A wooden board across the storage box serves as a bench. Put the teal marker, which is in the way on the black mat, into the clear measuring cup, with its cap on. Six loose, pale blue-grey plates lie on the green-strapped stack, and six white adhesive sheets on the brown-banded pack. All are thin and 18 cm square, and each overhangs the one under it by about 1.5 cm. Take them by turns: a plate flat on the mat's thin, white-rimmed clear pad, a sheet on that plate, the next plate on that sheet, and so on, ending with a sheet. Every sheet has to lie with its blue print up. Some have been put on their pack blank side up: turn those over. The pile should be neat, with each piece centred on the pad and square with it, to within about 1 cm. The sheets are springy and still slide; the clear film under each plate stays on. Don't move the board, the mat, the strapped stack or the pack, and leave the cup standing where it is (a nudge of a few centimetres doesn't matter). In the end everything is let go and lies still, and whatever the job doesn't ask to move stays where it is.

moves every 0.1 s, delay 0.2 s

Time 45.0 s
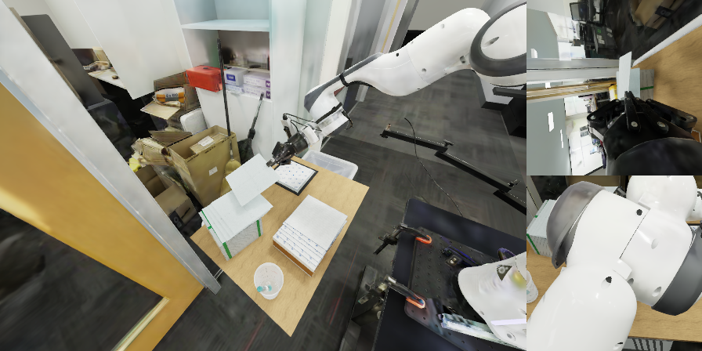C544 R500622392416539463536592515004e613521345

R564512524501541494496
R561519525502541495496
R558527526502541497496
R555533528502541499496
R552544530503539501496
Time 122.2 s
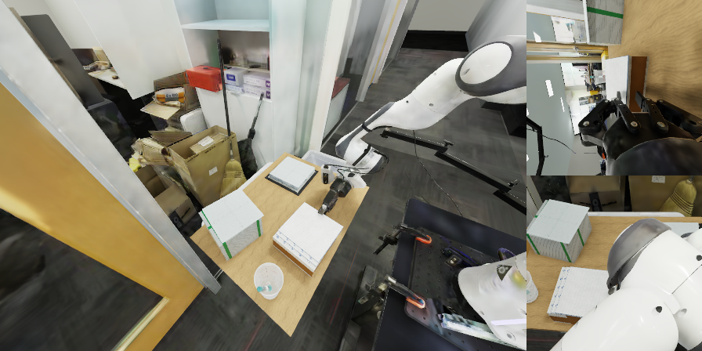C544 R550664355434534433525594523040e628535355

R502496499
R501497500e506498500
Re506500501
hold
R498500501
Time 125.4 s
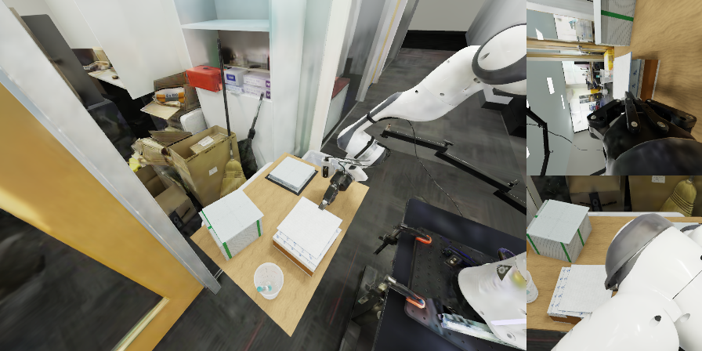C544 R549652358434534433523594524002e631527352

R499441541519528499498
R501463538530524503498
R502477533539517507498
R502486529548507508498
R502490527554501508498
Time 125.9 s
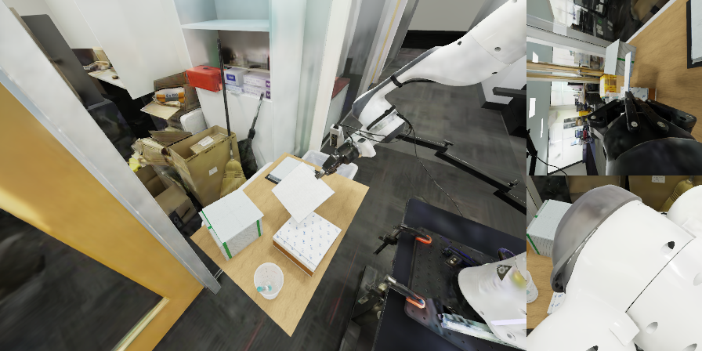C544 R545629378418543462528588539002e635506340

R502492527558497506498
R502493527560495503498
R503494528561493499498
R503495526558493496498
R503496519545495495498
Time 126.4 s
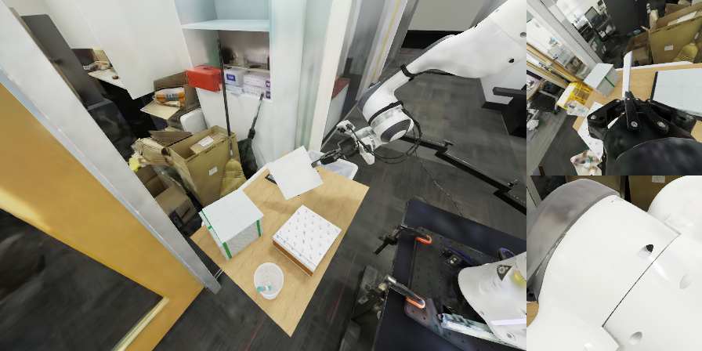C544 R543626391412548496520545587002e636501335

R503497521546494492498
R503497522545495491498
R502498520539496491498
R500500522540496488498
R499501517530497489498
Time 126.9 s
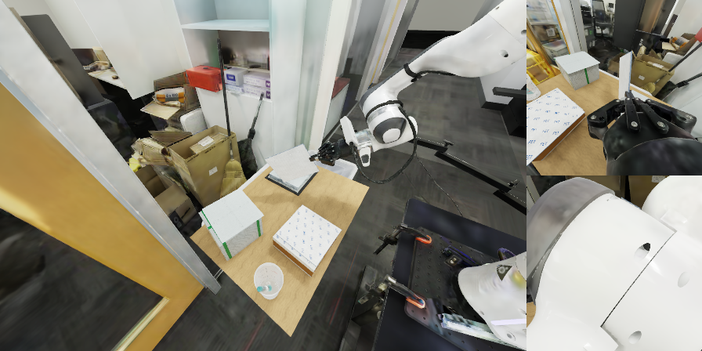C544 R543625401414547518513486598002e635500335

R499503520534497487498
R500504517528498488498
R500506522534497484498
R500506518527498486498
R499507524535497482498
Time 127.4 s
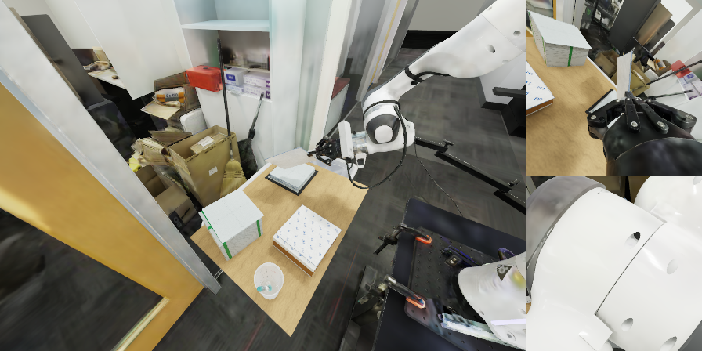C544 R542625407417545534504446584002e632501335

R498511530540495479498
R498511528534495481498
R497515534539493477498
R496528539533495480498
R496540544528496483498
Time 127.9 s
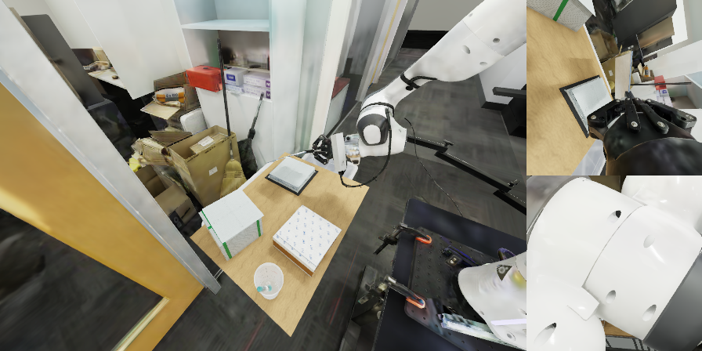C544 R541628416425544549482415550002e624504337

R496544535518498489498e482541526
R498543525511500493498e488538524
R500530517507501496498
R501516512505502497498
R501504509504502498498
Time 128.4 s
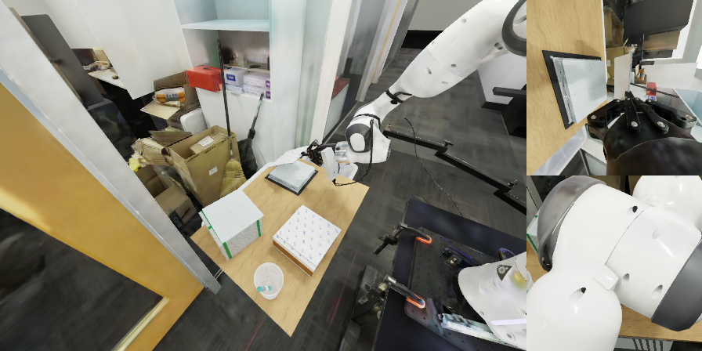C544 R540640425428543554469410530002e619513343

R502498507503502498498
R502496506503502498498
R503497504503502498498
R502498502502502498498
hold
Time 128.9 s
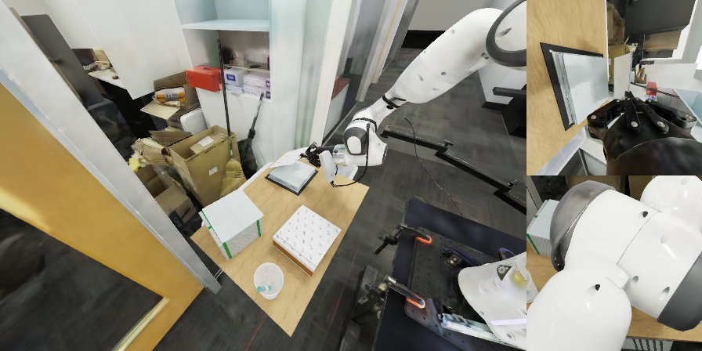C544 R539642428429542556468409528002e618517345

R500498499
R500497499
R501497499
R501497499
R501498499
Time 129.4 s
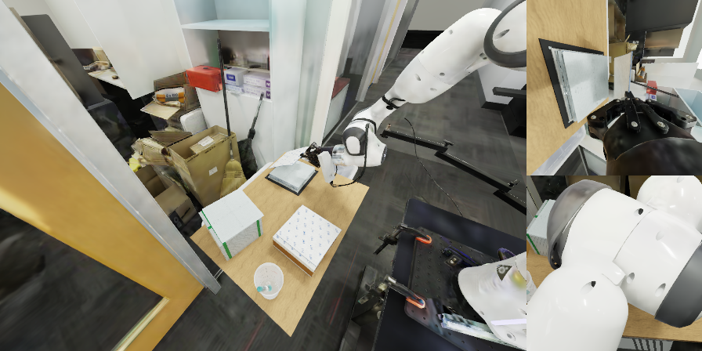C544 R540643428430543557467409527002e617517345

R501500498
R501500497
R501501497
R501501497
R501500498
hold
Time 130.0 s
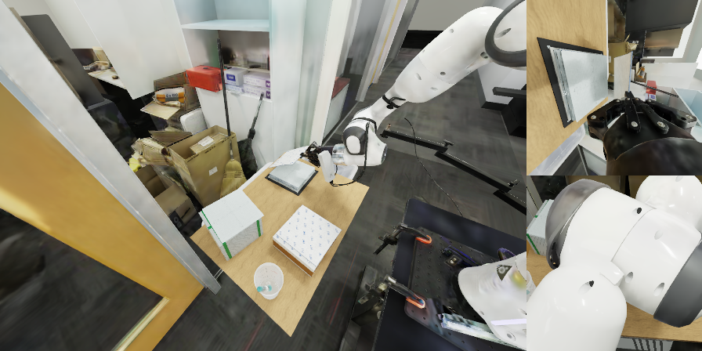C544 R540642428430542557467409527002e617516344

hold
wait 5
R502510498499499501498
R503520496
R505529493499498501498
R506537492499497501498
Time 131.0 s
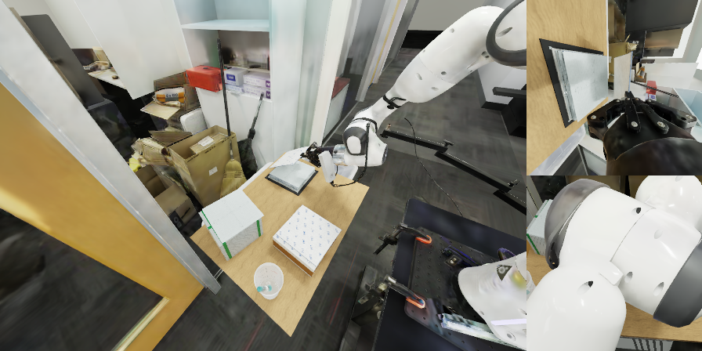C544 R540642428430542557467409527002e617516344

R507541492499497501498
R507542492500497500498
R507538493
R505533494501497500498
R502523497501497500498
